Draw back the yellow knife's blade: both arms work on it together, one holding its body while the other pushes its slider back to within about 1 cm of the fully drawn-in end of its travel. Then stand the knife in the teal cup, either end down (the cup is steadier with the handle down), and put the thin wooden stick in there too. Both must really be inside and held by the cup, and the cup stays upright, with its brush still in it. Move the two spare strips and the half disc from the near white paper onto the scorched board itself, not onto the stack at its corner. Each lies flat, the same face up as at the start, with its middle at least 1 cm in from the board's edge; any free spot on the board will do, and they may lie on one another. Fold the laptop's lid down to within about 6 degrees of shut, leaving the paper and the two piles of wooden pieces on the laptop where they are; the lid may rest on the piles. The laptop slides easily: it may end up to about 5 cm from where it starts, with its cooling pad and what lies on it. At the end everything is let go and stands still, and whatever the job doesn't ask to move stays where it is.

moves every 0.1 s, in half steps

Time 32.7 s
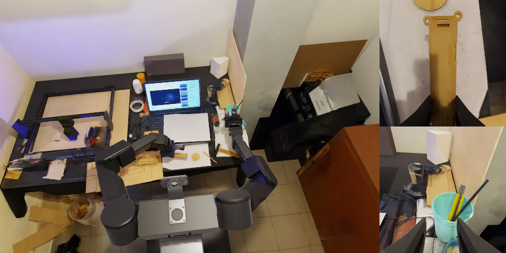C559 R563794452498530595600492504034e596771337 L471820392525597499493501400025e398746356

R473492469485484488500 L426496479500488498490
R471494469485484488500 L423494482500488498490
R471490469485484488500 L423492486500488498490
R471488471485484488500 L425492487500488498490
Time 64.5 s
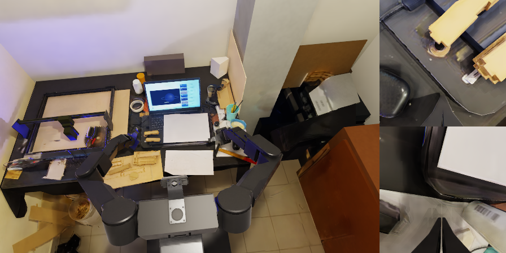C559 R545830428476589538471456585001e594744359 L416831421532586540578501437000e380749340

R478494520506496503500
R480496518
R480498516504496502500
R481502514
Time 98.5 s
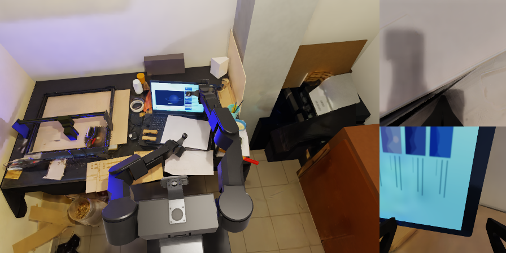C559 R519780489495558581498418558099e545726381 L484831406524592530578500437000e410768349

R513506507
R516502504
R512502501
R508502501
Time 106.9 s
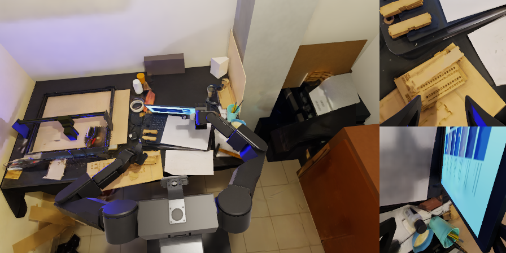C559 R515782436499581558499442581101e581744367 L431803386525585547587501451049e363751312

R492546423486496499500 L485494492
R493548427486496499500 L494498499
R493548431486496499500
R494552435488498499500
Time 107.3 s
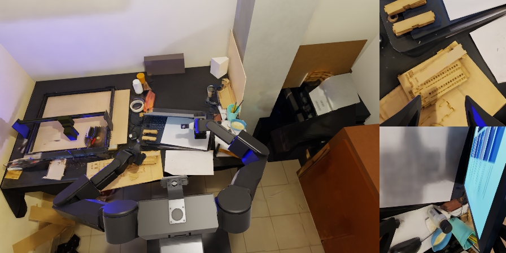C559 R513789424499586551499449586101e583749364 L430802386525585547587501451049e362751310

R494560435486498499500e511514487
R496564435484496498500e511508489
R502568442484496494500
R499572448484498496500
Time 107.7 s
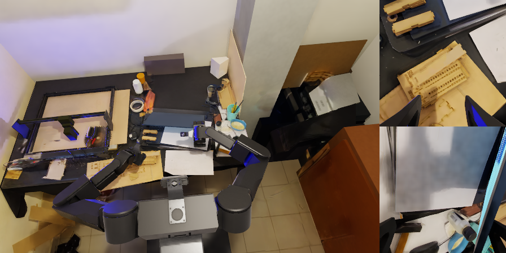C559 R512799415499590543498457590101e584752362 L430802386526585547587500451049e362751310

R499574450484498496500
R498576460484498498480
R499570474486498499480e492506501
R500566482488500497490e487502507
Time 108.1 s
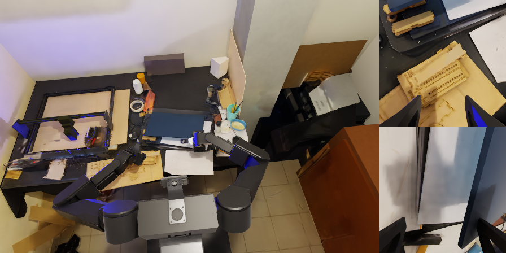C559 R512810409497593536498464593079e584755360 L430802386526585547587500451049e362751310

R501552486490500495500
R498534496494500497495
R496532498494500497494
R498534496
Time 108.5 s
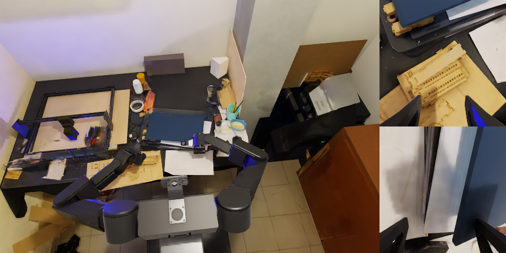C559 R512817408498595532497468595074e582756361 L430802386526585546587500451049e362751310

R499532494
R501530492496500498500
R499530490e491500505
R499530492494498497500e491498507
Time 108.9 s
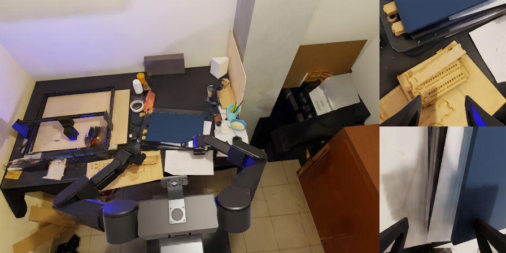C559 R512821407498595530498470595073e582756361 L430802386526585546587500451049e362751310

R501526494494496495500
R500520498
R500516498
R502516496
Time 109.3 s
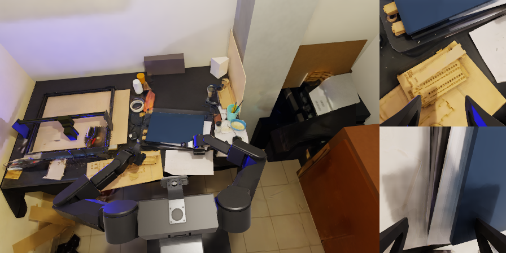C559 R511822407498596529497471596073e581756362 L430802386526585546587500451049e362751310

R502516496
R502516496
R500516496
R500516496
R502516496
R503516494
R501502494498500498489
R503488494498500498489
R515486475504500498460
R530488463512500499460
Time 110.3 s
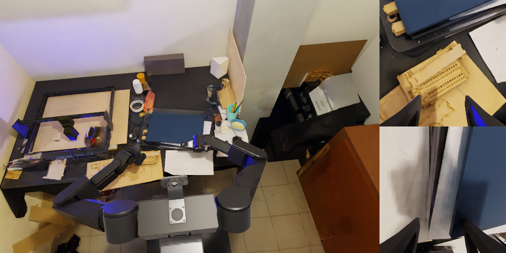C559 R513819406499595531498469595038e583755361 L430802386526585546587500451049e362751310

R533502451510498499460
R527516450504498498473
R506534477502498500491
R499552492
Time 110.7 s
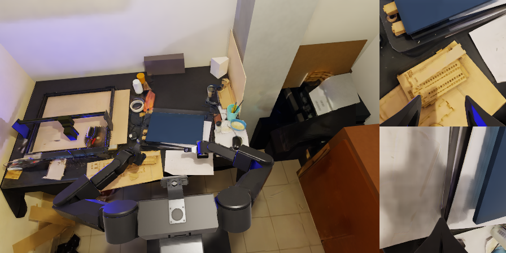C559 R516822400498594535498465594000e588757356 L430802386526585546587500451049e362751310

R502558504
R501560506
R499540512
R503524514
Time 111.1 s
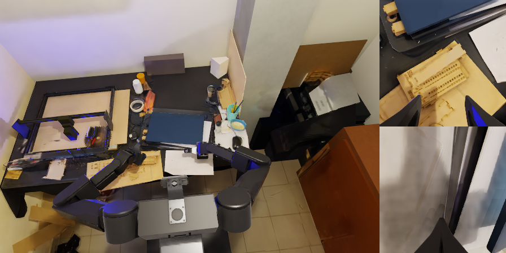C559 R516830403498594534498466594000e585760357 L430802386526585546587500451049e362751310

R506514525
R503508534
R501502546
R501498550
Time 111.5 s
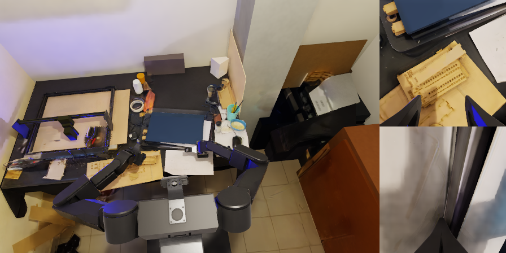C559 R517833406498595532496468595000e583759358 L430802386526585546587500451049e362751310

R505494549506502497500
R506490545506502497500
R502490538
R502490538
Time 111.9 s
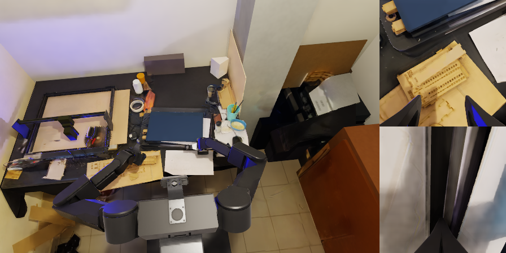C559 R517833410499595532496468595000e581758360 L430802386526585546587500451049e362751310

R502490536
R501490532
R501490532
R501490532
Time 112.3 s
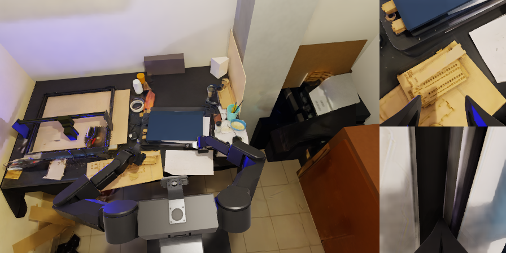C559 R517833413499595532496468595000e580757361 L430802386526585546587500451049e362751310

R501488532
R499488526
R500488522
R498488520
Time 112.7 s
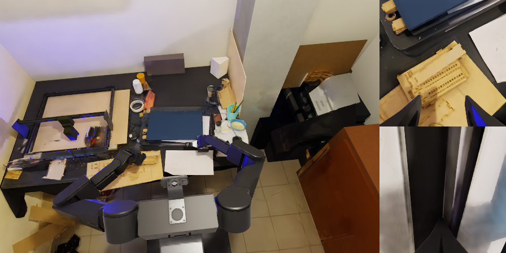C559 R518833414499595532497468595000e579757362 L430802386526585546587500451049e362751310

R498490520
R498488520
R498488520
R498490518
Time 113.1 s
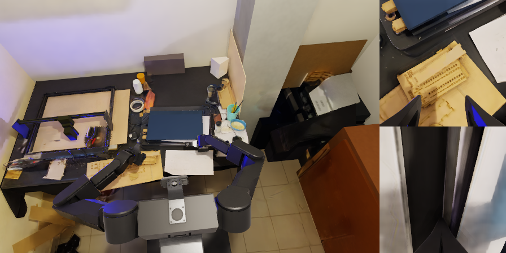C559 R518833415499595532497468595000e579757362 L430802386526585546587500451049e362751310

R498490516
R497490514
R497490510
R497490510
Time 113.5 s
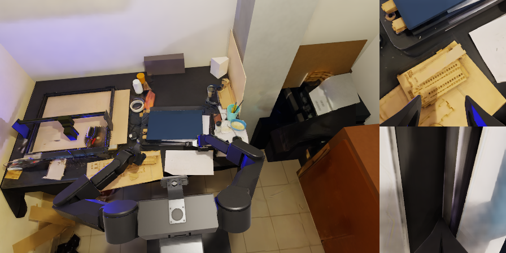C559 R518833416500594533497467594000e579757362 L430802386526585546587500451049e362751310

R497490510
R497492508
R496494504
R496496502
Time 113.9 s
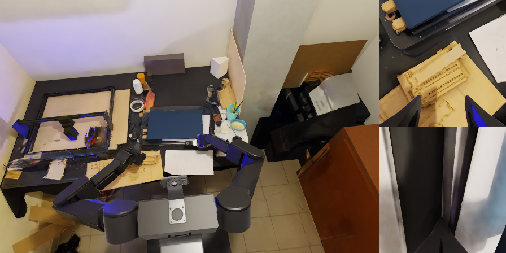C559 R518832416500594534497466594000e579756362 L430802386526585546587500451049e362751310

R496496502
R497496474
R497494445
R494500415
R507522392492498501500
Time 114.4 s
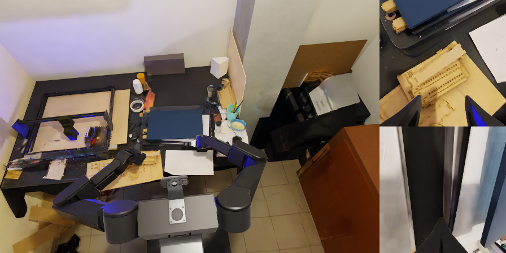C559 R516827412500592539499461592000e582757360 L430802386526585546587500451049e362751310

R508534402490496499500
R502530416492496499500
R503528426492498499500
R508538437492496499500
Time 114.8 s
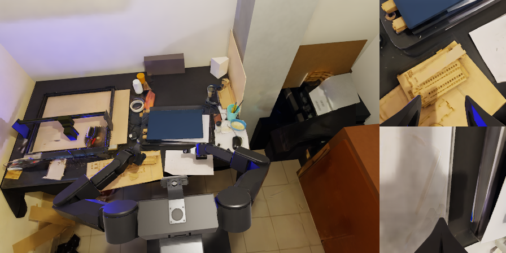C559 R515829401498593538499462593000e585760356 L430802386526585546587500451049e362751310

R512544455492498497500
R510534477492496495500
R504530484492494495500
R494528499492492497500
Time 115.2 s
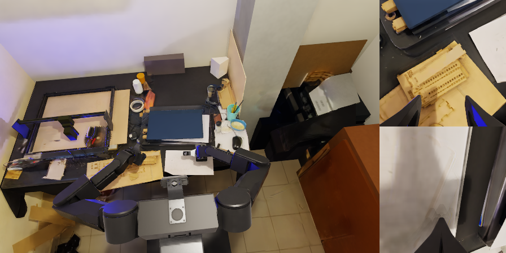C559 R514831400497593537496463593000e585761356 L430802386526585546587500451049e362751310

R487522511494490497500
R493518509494494495500
R500522502494494495500
R502526496494494495500e490510501
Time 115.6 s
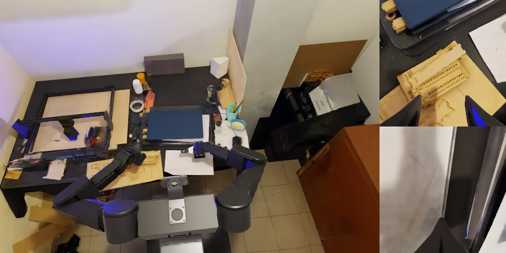C559 R511831405495593537492463593000e581760359 L430802386526585546587500451049e362751310

R502524498494494495500e490510501
R498522496494496499500
R503520494494498497500
R504518496494498495500
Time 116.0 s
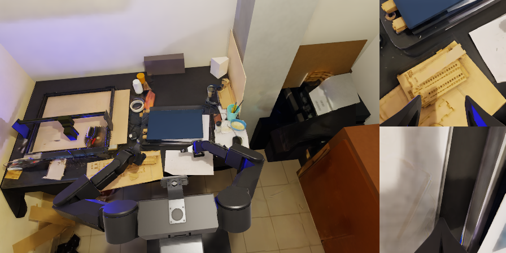C559 R509832408495593536488463592000e579760360 L430802386526585546587500451049e362751310

R500518496494496497500
R498520496494494497500
R505520490494496497500
R510522485
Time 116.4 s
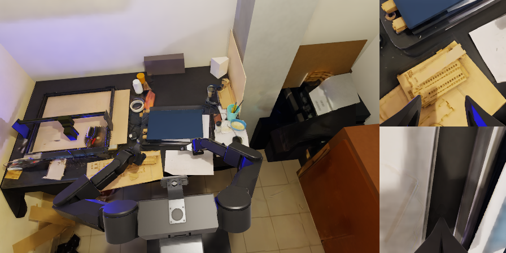C559 R508831410493593536486463592000e577759362 L430802386526585546587500451049e362751310

R510524479494500497500
R512524479494500495500
R512524479494500495500
R510520483
R508518485
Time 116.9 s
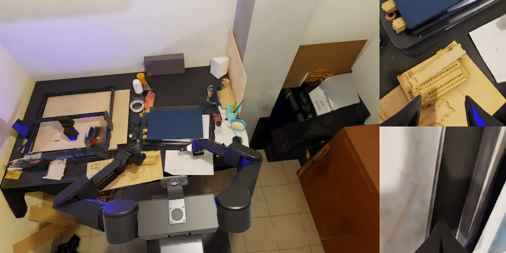C559 R508832409494593535486464592000e577759362 L430802386526585546587500451049e362751310

R505514488
R505508494
hold
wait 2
R507496491500514500500
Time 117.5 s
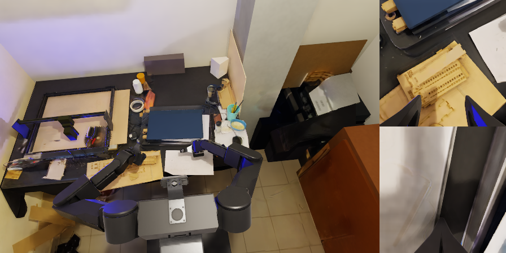C559 R509833408496594535488465593000e577760361 L430802386526585546587500451049e362751310

R512490481500528500500
R516492463498518504500
R516492457
R520492462
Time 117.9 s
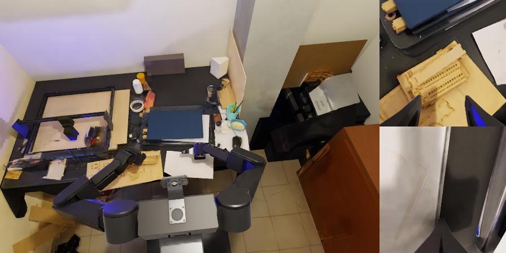C559 R514833402501594534498466594000e581763357 L430802386526585546587500451049e362751310

R513492475
R504494480
R504496482
R508498483
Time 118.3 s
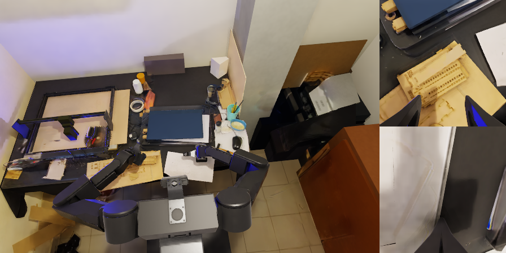C559 R515833399500594534498466594000e584763355 L430802386526585546587500451049e362751310

R508498485
R508500485
R505504490
R503508494
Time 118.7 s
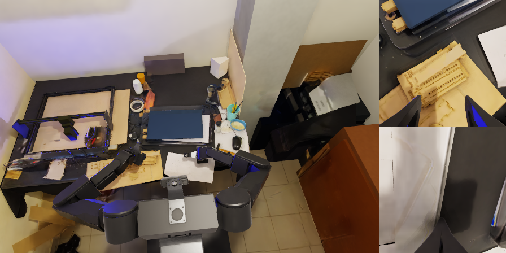C559 R516833397499594534498466594000e586764354 L430802386526585546587500451049e362751310

R504508496
R503510494
R501508494
R501508494
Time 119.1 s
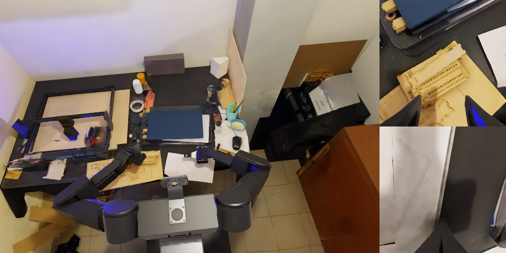C559 R516833397499594535498465594000e586764353 L430802386526585546587500451049e362751310

R501508494
R501508494
R501508494
R501508494
R501508494
R501508494
R501508494 L514506501
R501508494 L526512505
R501508494 L554524507496504502500
R501508494 L569536509494506503500
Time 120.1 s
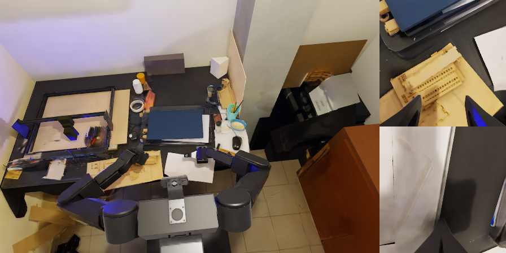C559 R516833397499594535498465594000e586764353 L435804387525586545587500451049e365755314

R501508494 L563534510494506503500
R501508494 L557534510494504503500
R501508494 L555536513495502506500
R501508494 L567538513494504503500
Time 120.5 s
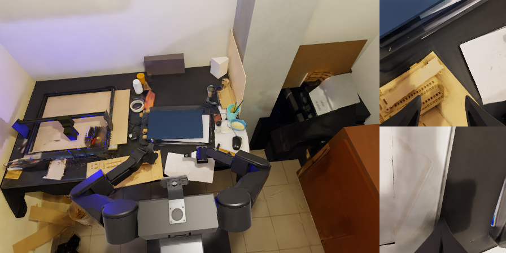C559 R516833397499594535498465594000e586764353 L447810389525588541586500448049e374762323

R501508494 L569540511492506503500
R501508494 L563540514493504505500
R501508494 L561538514493502505500e561538534
R501508494 L563542510493504505500e563538530
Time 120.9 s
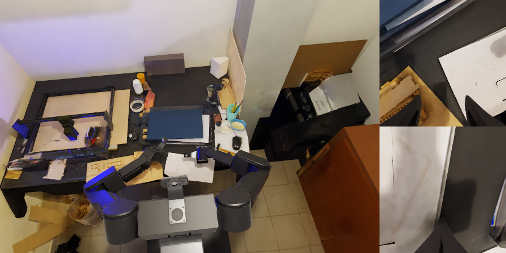C559 R516833397499594535498465594000e586764353 L460816392523590537584500446049e385768331

R501508494 L565546508494502503500
R501508494 L548546505493502505500
R501508494 L538548500493502505500
R501508494 L526544503496500504500
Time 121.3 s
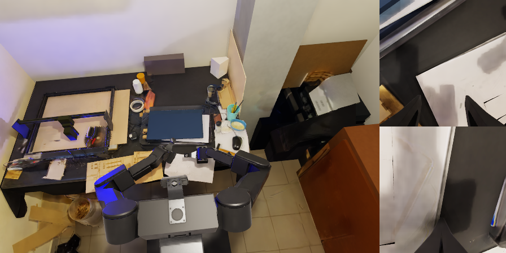C559 R516833397499594535498465594000e586764353 L470823393522592533583500445049e394772335

R501508494 L524540500
R501508494 L518534498498502504500
R501508494 L515534495
R501508494 L509532493
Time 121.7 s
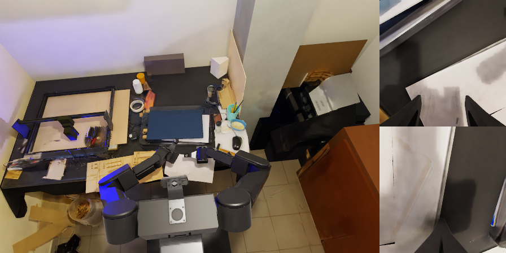C559 R516833397499594535498465594000e586764353 L473827395522592533583500444049e398773337

R501508494 L505530490
R501508494 L501526488
R501508494 L503528486
R501508494 L505528488
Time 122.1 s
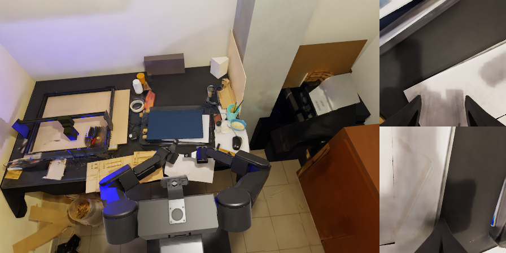C559 R516833397499594535498465594000e586764353 L472829395521592533583501445049e398774337

R501508494 L505524488
R501508494 L505526486
R501508494 L503526488
R501508494 L503524486
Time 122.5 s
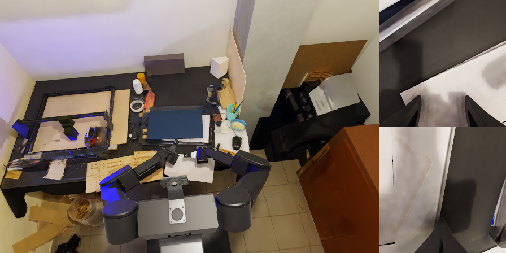C559 R516833397499594535498465594000e586764353 L472831395521592533583501445049e399775336

R501508494 L503520486
R501508494 L505514488
R501508494 L505514490
R501508494 L505514490
R501508494 L505514490
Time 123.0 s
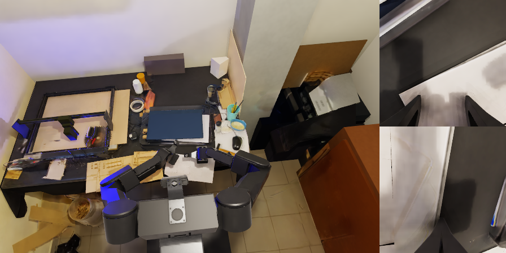C559 R516833397499594535498465594000e586764353 L472832394521592533583501444049e399775336

R501508494 L505510490
R501508494 L503508492
R501508494 L503508492
R501508494 L501508494
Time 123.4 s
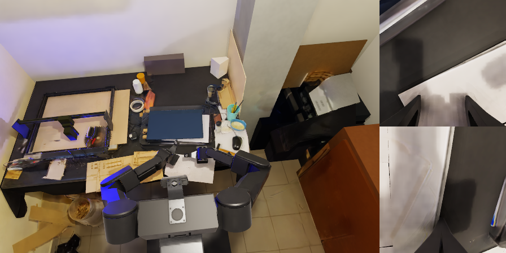C559 R516833397499594535498465594000e586764353 L473832394521592533583501444049e399775336

R501508494 L501506494
R501508494 L501506494
R501508494 L501506494
R502504498 L501506494
R502498502 L501506494
R501486508 L501506494
R501472514 L501506494
R501470512502506504514 L501506494
R503466514503514508507 L500504496
